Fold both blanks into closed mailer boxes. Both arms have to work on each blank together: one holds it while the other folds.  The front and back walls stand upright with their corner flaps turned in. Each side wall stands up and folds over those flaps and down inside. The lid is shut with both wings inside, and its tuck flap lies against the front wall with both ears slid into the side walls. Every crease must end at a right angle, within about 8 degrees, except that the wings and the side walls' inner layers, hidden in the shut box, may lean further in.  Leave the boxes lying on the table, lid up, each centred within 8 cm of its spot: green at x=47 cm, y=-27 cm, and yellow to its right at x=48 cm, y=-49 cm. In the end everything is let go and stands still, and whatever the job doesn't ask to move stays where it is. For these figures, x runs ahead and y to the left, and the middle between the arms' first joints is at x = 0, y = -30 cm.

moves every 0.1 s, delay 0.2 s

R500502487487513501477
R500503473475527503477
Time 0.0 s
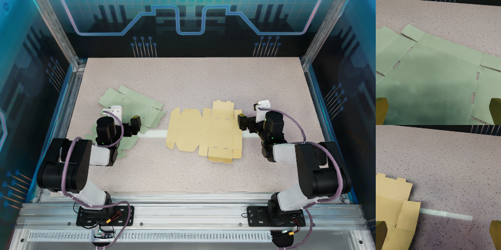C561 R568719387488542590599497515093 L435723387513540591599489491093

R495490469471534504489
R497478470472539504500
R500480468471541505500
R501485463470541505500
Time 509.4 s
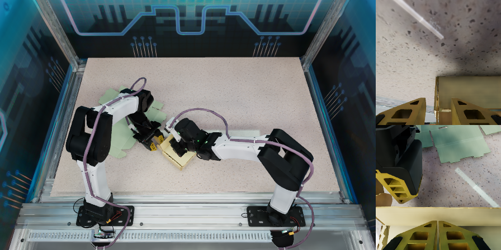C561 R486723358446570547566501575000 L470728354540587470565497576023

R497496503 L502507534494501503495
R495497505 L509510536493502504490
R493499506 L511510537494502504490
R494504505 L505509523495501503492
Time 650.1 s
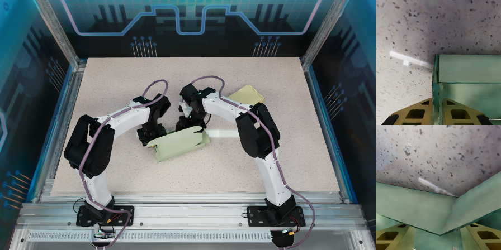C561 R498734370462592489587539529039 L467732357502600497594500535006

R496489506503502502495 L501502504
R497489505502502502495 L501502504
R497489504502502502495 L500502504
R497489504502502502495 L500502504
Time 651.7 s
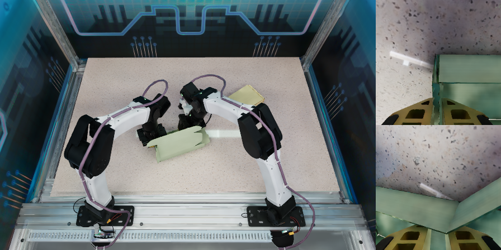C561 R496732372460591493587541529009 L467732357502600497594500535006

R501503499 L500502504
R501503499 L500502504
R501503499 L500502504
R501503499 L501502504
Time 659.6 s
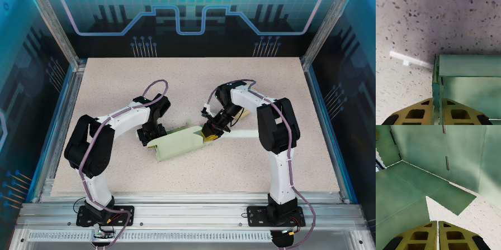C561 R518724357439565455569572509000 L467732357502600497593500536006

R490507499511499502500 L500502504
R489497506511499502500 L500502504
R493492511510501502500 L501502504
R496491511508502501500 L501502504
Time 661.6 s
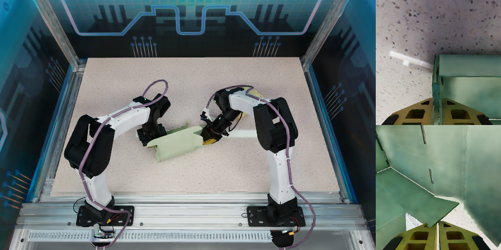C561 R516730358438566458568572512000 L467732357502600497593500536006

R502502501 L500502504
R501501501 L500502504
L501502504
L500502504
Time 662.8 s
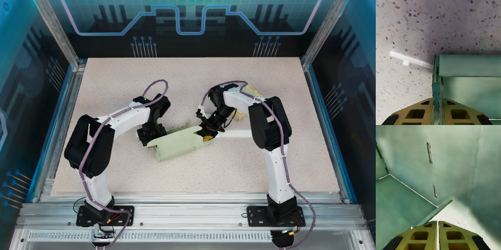C561 R512730362443570457571569517000 L467732357502600497593500536006

R491502498500492494500 L501502504
R495502498499494496500 L500502504
R499502497499497498500 L500502504
R503502497 L501502504
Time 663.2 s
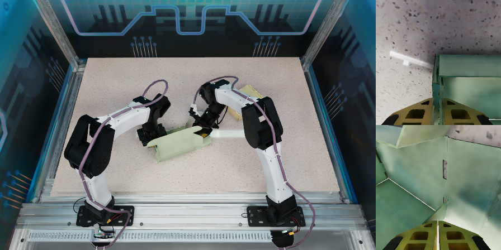C561 R507730363450573454573564523000 L467732357502600497593500536006

R503501498 L500502504
R503501498 L500502504
R503502498 L501502504
R503502498 L501502504
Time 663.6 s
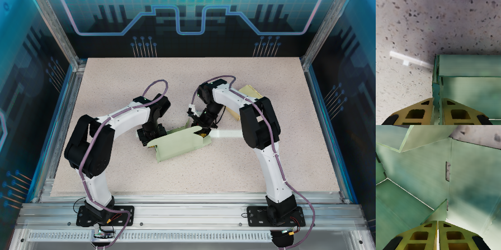C561 R507730363451574453574564523000 L467732357502600497593500536006

R503502498 L500502504
R502501498 L500502504
R502501498 L500502504
R502501498 L500502504
R502501498 L500502504
R501501498 L500502504
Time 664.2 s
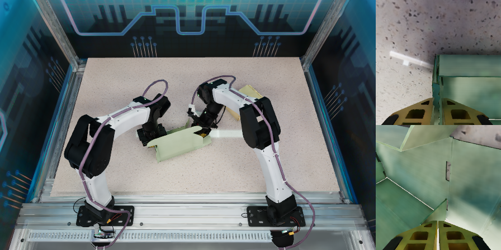C561 R507730363451574453573564524000 L467732357502600497593500536006

L500502504
L501502504
L501502504
L500502504
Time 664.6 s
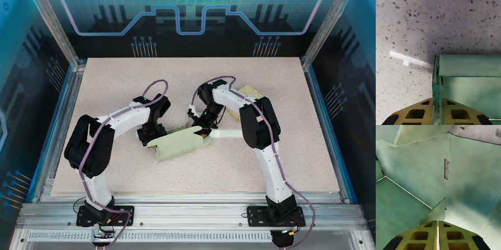C561 R507731362452573452573564524000 L467732357502600497593500536006

R507495509504503499500 L500502504
R514491519509507498500 L500502504
R511478535515511498500 L500502504
R503462552521515500500 L501502504
R489460562524514503500 L500502504
R479464565524513504500 L500502504
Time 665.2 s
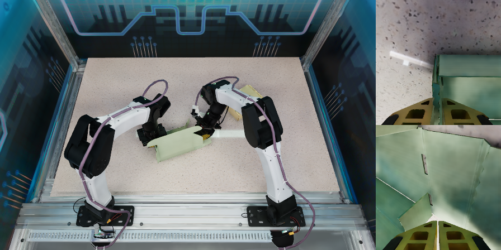C561 R512731364453576456577560522000 L467732357502600497593500536006

R476474563521511504500 L501502504
R477482560518511502500 L500502504
R473497559514509500500 L500502504
R471508559511507498500 L500502504
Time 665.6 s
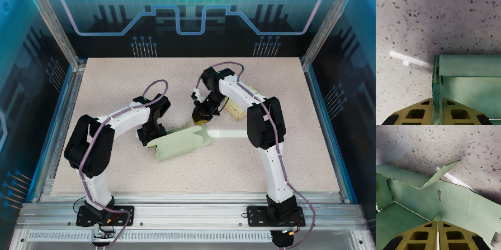C561 R507721381448582478578556526000 L467732357502600497593500536006

R476516543508505499500 L500502504
R484519522505503500500 L501502504
R492518506502503500500 L501502504
R491519509504503501500 L500502504
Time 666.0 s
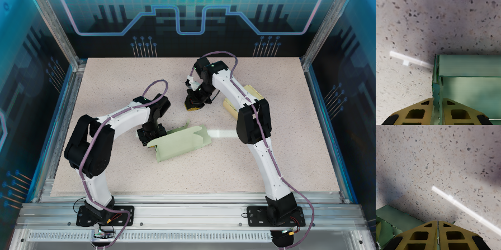C561 R501725395448584487580554527000 L467732357502600497593500536006

R493511504506502503500 L500502504
R495503498507502504500 L500502503
R499492492507501505500 L500502504
R499478493509501506500 L501502504
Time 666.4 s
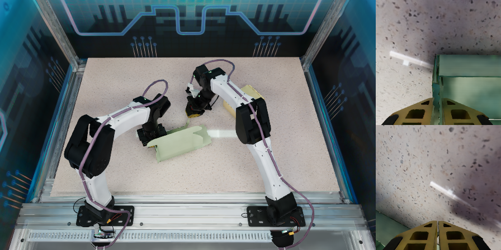C561 R503737389451585481582553523000 L467732357502600497593500536006

R500479494508500507500 L500502504
R500478496508500508500 L500502503
R498479497508500509500 L500501502
R497479496507500509500 L500501502
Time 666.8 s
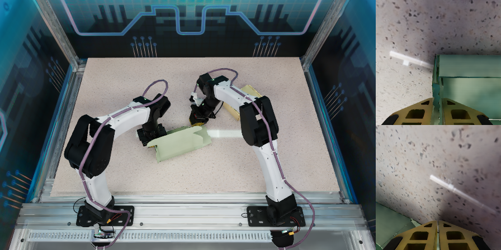C561 R507736381451585479582552522000 L467732357502600497593500536006

R494480502508500509500 L500501502
R491480510508500508500 L500501503
R489480514509501508500 L500501502
R489480515509500508500 L500501502
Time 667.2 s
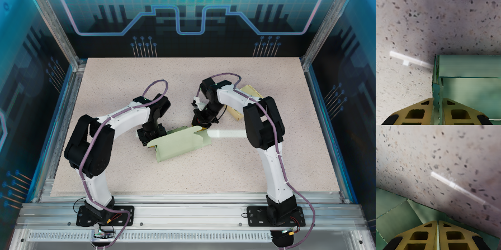C561 R509736376451584478582553521000 L467732357502600497593500536006

R489480515509500508500 L500501502
R489480515509501508500 L500501502
R491481513508501507500 L500501502
R493485510506500505500 L500501502
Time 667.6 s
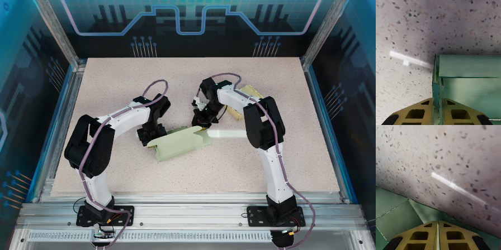C561 R508735377449584480581555523000 L467732357502600497593500536006

R496493505502500503500 L500501502
R499500502 L500501502
R500502502 L500501502
R501502502 L500501502
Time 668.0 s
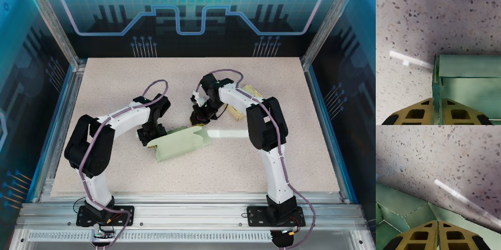C561 R506731379445582484578557526000 L467732357502600497593500536006

R501502502 L500501502
R501502502 L500501502
R500502501 L500501502
R500502501 L500501502
R500503500 L500501502
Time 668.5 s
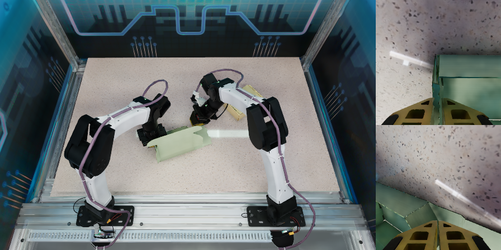C561 R506730380445582484578558526000 L467732357502600497593500536006

R500504500 L500501502
R501505499 L500501502
R501506499 L500501502
R501506498 L500501502
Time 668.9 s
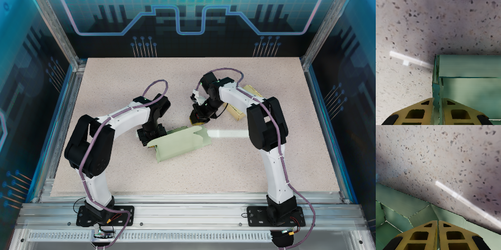C561 R506730381444582485577558526000 L467732357501600497593500536006

R501505498 L500501502
R501503499 L500501502
L500501502
L500501502
R502501494499500500500 L500501502
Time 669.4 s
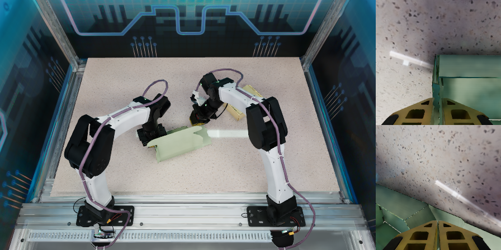C561 R506731380445582484578558526000 L467732357501600497593500536006

R503501489498499501500 L500501502
R502501483497498501500 L500501502
R501499479497498501500 L500501502
R496494481 L500501502
R491490482 L500501502
R488485486503499502500 L500501502
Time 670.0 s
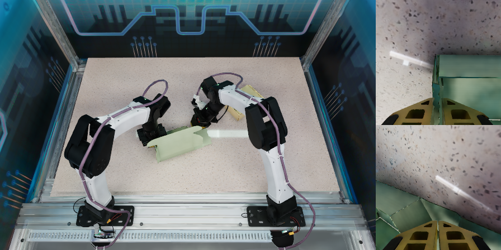C561 R508735376446582478578558523000 L467732357501600497593500536006

R484481487504499502500 L500501502
R487481491503500502500 L500501502
R491483494503501502500 L500501502
R495485496502502502500 L500501502
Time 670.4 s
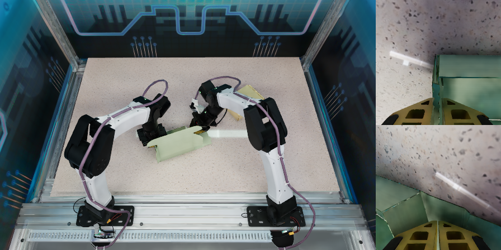C561 R506735373447581478578558525000 L467732357501600497593500536006

R496485496502502502500 L500501502
R496484496502502502500 L500501502
R496483497502501502500 L500501502
R496484498 L500501502
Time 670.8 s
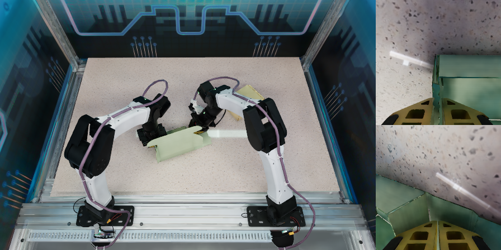C561 R505735372446581478578558524000 L467732357501600497593500536006

R496490498 L500501502
R498497498 L500501502
R499501498 L500501502
R500502499 L500501502
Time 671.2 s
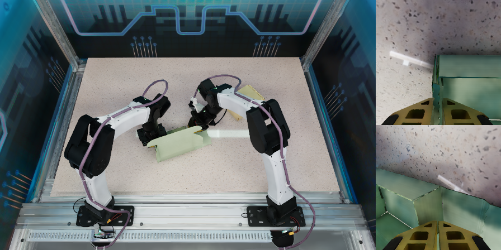C561 R504731372444581480577559526000 L467732357501600497593500536006

R501502499 L500501502
R501502499 L500501502
R501502499 L500501502
L500501502
L500501502
R499501499 L500501502
R497501499 L500501502
R498501498 L500501502
R499501497 L500501502
R511495499498499498500 L500501502
R522489500497498498500 L500501502
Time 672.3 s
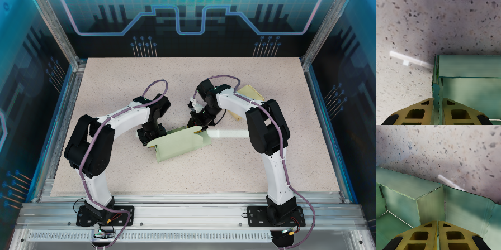C561 R504731371445581480577559525000 L467732357501600497593500536006

R536477505497496496522 L500501502
R548467509497495494522 L500501502
R549475514499495496521 L500501502
R547492511499495496509 L500501502
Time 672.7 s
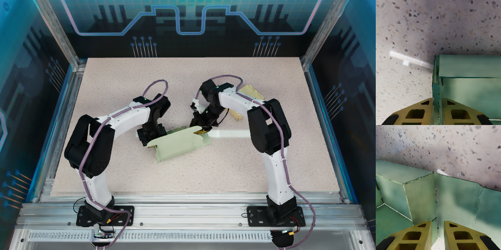C561 R509729371447581476578558524016 L467732357501600497593500536006

R533515500497496495500 L500501502
R519529496497496495500 L500501502
R511528495497497496500 L500501502
R508526495497497496500 L500501502
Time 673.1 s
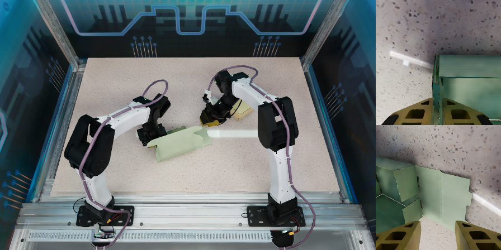C561 R520725376447581477577558525030 L467732357501600497593500536006

R507520499499498496500 L500501502
R506517501499498496500 L500501502
R507517500499498496500 L500501502
R507516499498498496500 L500501502
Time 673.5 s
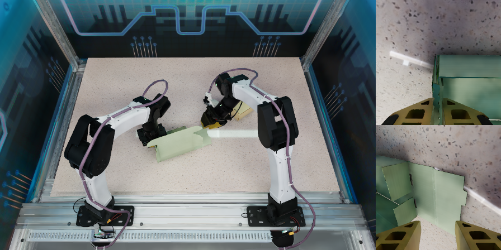C561 R520727375447581475577558525030 L467732357501600497593500536006

R506515500499498496500 L500501502
R505509500499499497500 L500501502
R503504500 L500501502
L500501502
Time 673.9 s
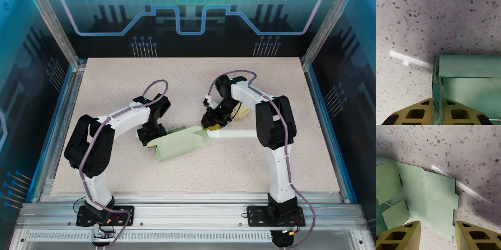C561 R521731374450582473578556526030 L467732357501600497593500536006

L500501502
L500501502
L500501502
L500501502501499498500
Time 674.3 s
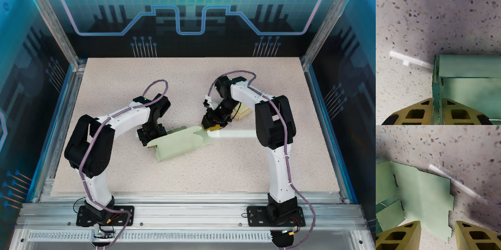C561 R522732374451583473579555526030 L467732357502600497593500536006

L500501503502499497500
L500501502502499496500
L500501502503499495500
L500501502503500494500
L499501502504500493500
L499501502504500494500
L498501501504501494500
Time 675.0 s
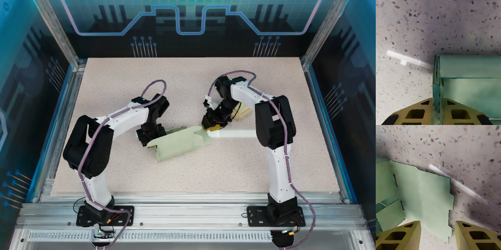C561 R522732374451583473579555526030 L467732357505600497593496537006

L499500501503501496500
L499500501502501497500
L499500501502501498500
L499500501502501498500
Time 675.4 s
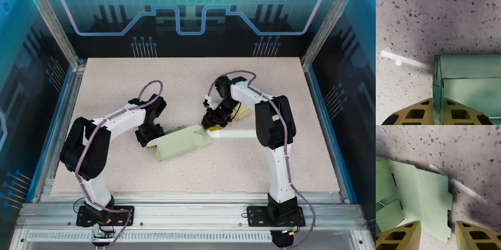C561 R522732374451583473579555526030 L466733357508600499592493538007

L499500501502501498500
R499500499500500500506 L499499501503501495500
R497501499500500501506 L500499502504502493500
R497502498500500500505 L499499501504502492500
R497503498 L499498501505502492500
R497503498 L499498501504502494500
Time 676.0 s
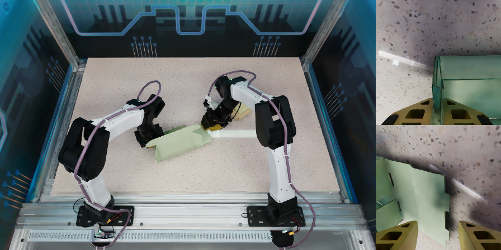C561 R522732374451583473579555526036 L466733357512599500592489538007

R497503498 L499498501503502496500
R497503498 L499498500503502498500
R497503499 L499498500503502498500
R498503499 L499498500503502498500
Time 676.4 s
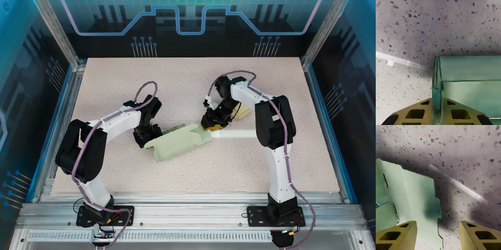C561 R522732374451583473579555526037 L466733357515599501591486538007

R499502500 L499497500503502498500
L499497500503502498500
L499497500503502498500
L499497500503502498500
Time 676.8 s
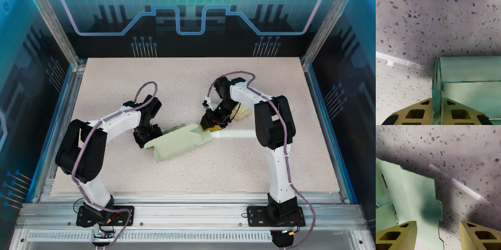C561 R521733374451583473579555526037 L466733357515599501591486538007

L499497500503502498500
L499496500503502499500
L499496500503502499500
L499496500503502499500
L499496500502502499500
L499496500502502499500
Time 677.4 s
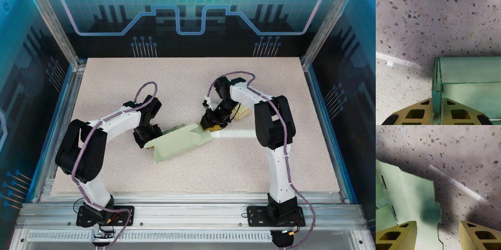C561 R521733374451583474579555526037 L466734357515599501591485538007

L499496500502502499500
R494499499 L499496500
R488499498 L499496500
R486499498 L499496500
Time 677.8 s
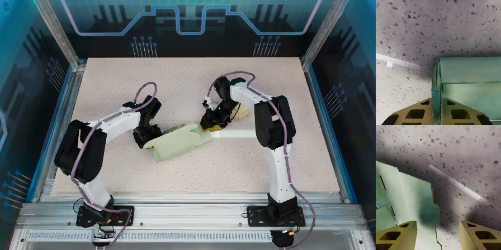C561 R521733374451583474579555526037 L466734357516599502591485538006

R486498499 L500496500
R488498501 L500496500
R490498502 L500496500
R491495502 L500497500499500503500
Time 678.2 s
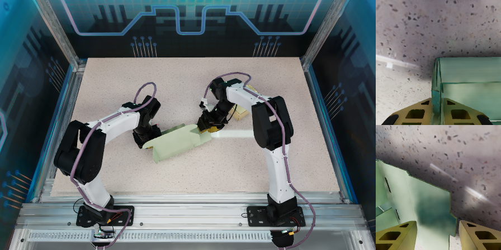C561 R517733372452583472579555526037 L466734357516599502592484537006

R491492501 L500497500498499506500
R492489501 L501497500497499509500
R493487501 L502497501496499511500
R494485502 L506498501495499510500
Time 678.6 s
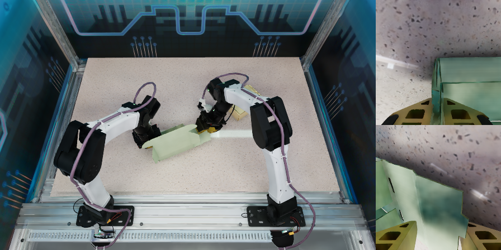C561 R516733371452583472580555526037 L464733358513599503592487537006

R494483502 L507501499493499510500
R494484502502500502500 L505502497494498508500
R495484503502500502500 L504502497495498505500
R496484504503500502500 L503502496496498504500
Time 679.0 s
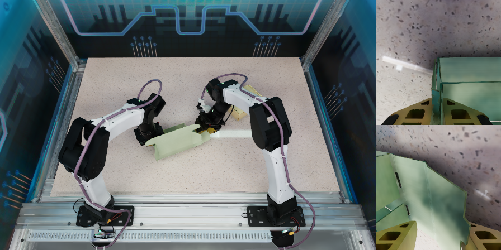C561 R515733371452583472580555525037 L465732359506600502593494536006

R496484504503500502500 L504502497496498503500
R496484504503500502500 L504502497496498502500
R496484504503500502500 L505502497496499502500
R496484504503500502500 L504501497497499502500
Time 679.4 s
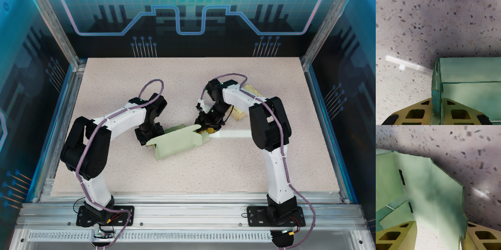C561 R515733371452583471580555525037 L465732359504600501593496536006

R497485503502500502500 L502501498
R499489501 L501500498
R500495499
hold
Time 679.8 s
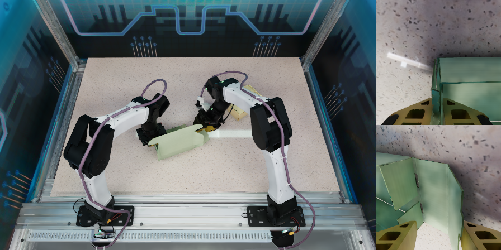C561 R514729372451583474579555527037 L466733358502600499593498537006

hold
hold
hold
hold
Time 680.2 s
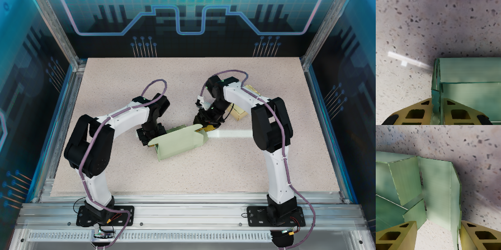C561 R514728372451583474579555526037 L466733358502600498593499538006

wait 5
R496505501500499499500 L500501501
R491509502501497498500 L500502501
R490511502501497498500 L500503501
R491513501501498498500 L500503501
R498517502499499498485 L500503501500500499514
R503520504499500497485 L500502501500500499510
R506521505499500497481 L500502501
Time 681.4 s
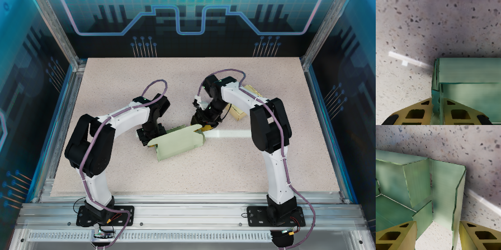C561 R511727371450583474578556529034 L466733358501600498593500538009

R507522506499500497488 L500502501
R508522506499500498483 L501502502
R510522507499500498489 L502502503501500498500
R509521506 L504501505506500492500
